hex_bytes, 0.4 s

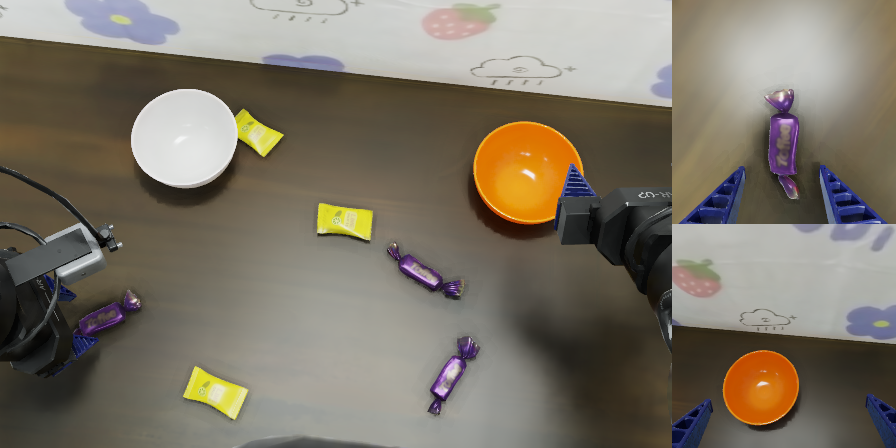R 254 650 280, -3 59 81, 100 1 3, 103. L -262 838 196, 32 93 19, 51 0 -86, 52. Camera 880, 0 94 34, 100 0 0

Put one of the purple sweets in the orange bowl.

8008008008008008000008058038188008008007F2
